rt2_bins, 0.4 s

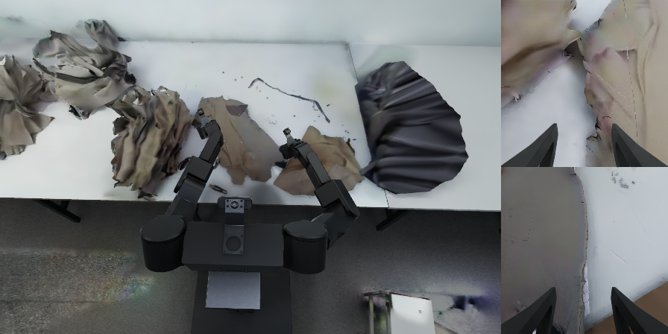R 572 -206 87, 58 35 -74, 53 -85 1, 50. L 671 203 100, 59 33 -73, 51 -86 2, 49. Camera -175 -47 1194, 50 1 -87, 2 -100 0

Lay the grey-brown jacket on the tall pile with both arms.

0 127 129 114 128 128 128 127 127 131 111 130 130 128 126
